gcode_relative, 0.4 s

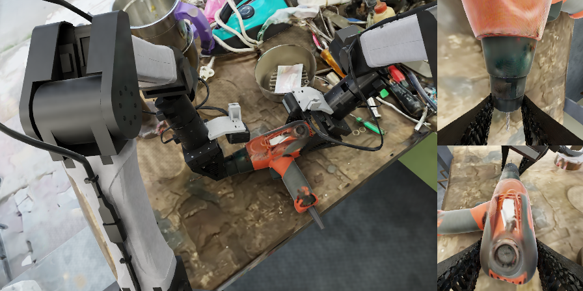R 347 54 40, -33 72 -62, 91 41 -1, 69. L 275 217 38, -29 -25 -92, -85 -38 37, 39. Camera -9 41 677, 46 24 -86, 10 -97 -22

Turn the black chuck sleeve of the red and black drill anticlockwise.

T1 G91 G1 X0.0 Y0.0 Z0.0 A0.0 B0.0 C0.0 S55.9
T2 G91 G1 X12.3 Y5.6 Z-1.0 A-9.9 B22.7 C-1.6 S24.9
